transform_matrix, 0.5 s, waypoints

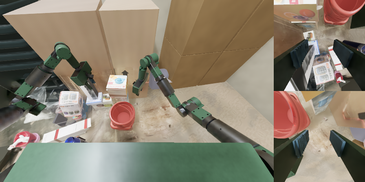R 586 -12 392, 8 8 -99, 89 -46 3, 47. L 595 334 465, 0 -15 -99, -100 2 -1, 54. Base. Camera 139 1 972, 62 1 -79, 0 -100 -1
right matrix: 0.453 0.888 0.081 0.586 0.885 -0.459 0.081 -0.012 0.109 0.035 -0.993 0.392; gripper: 0.047
left matrix: -0.018 -1.000 0.005 0.595 -0.988 0.017 -0.150 0.334 0.150 -0.008 -0.989 0.465; gripper: 0.054
base: 0.000 0.000 0.000

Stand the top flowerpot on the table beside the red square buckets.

right matrix: 0.452 0.888 0.082 0.585 0.886 -0.458 0.081 -0.011 0.109 0.036 -0.993 0.392; gripper: 0.046
left matrix: -0.019 -1.000 0.007 0.595 -0.988 0.017 -0.153 0.334 0.153 -0.009 -0.988 0.465; gripper: 0.053
base: -0.011 0.022 0.000
